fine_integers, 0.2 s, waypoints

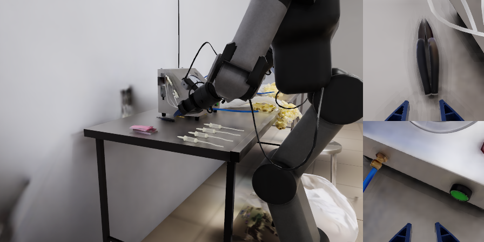R 284 -299 124, 66 35 -67, 47 -89 0, 20. L 432 -32 37, 81 -24 -53, -29 -96 -1, 25. Camera -117 952 265, 47 -86 -22, -88 -48 0
28419,-29936,12383,-26241,-6457,-11665,1988,43205,-3159,3696,26029,-3904,14464,2513

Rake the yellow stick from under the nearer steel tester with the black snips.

28412,-29937,12378,-26239,-6452,-11661,2010,44786,-4072,2674,26075,-3806,14482,2600
